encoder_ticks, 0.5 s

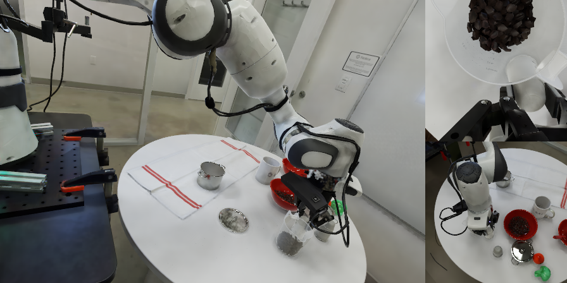R joints -16 80 -11 -51 18 139 -24, 741 -294 58, 15 -1 -99, 10 99 0, 38. Camera 132 -523 490, 55 72 -42, 84 -48 26
1863,2956,1919,1470,2258,3624,1775,38

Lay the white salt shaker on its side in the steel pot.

1867,2897,1916,1434,2251,3599,1776,1
